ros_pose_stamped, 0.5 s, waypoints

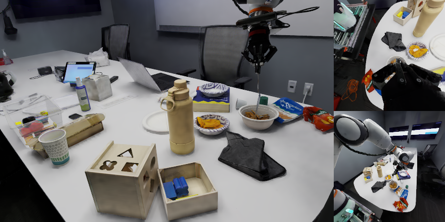R 474 -256 237, -28 51 -81, 96 22 -20, 4. Camera 99 554 491, 68 -60 -43, -69 -72 -9
pose: {position: {x: 0.4744, y: -0.2557, z: 0.2372}, orientation: {x: -0.617, y: -0.725, z: -0.110, w: 0.287}}
gripper: {position: 0.0043}

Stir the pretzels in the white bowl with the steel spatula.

pose: {position: {x: 0.4649, y: -0.2742, z: 0.2450}, orientation: {x: -0.619, y: -0.724, z: -0.109, w: 0.285}}
gripper: {position: 0.0001}
